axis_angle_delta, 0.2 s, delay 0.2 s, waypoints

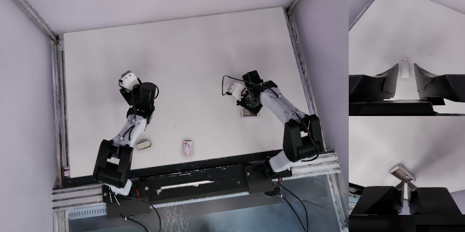R 270 -288 28, 0 0 -100, 74 -68 0, 7. L 425 232 74, 76 41 -50, 48 -88 0, 41. Camera 61 96 1163, 20 -3 -98, -14 -99 0

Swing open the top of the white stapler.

right position: -0.1 0.0 -0.7; rotation: -0.07 0.81 0.58 0.6; gripper: 0.6
left position: 0.1 0.4 -2.9; rotation: -0.08 0.96 -0.25 0.7; gripper: 4.2
